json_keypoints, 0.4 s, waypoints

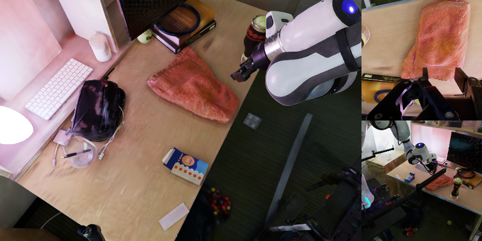R 622 -109 218, 44 1 -90, -11 99 -4, 47. Camera 413 351 804, 32 -32 -89, -69 -72 1
{"arm": {"points": [568.7, -109.5, 325.3, 625.2, -141.7, 219.0, 618.1, -75.5, 216.1]}}

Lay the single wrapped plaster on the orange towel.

{"arm": {"points": [524.3, 3.9, 286.9, 583.1, -3.1, 177.3, 542.6, 50.6, 172.8]}}
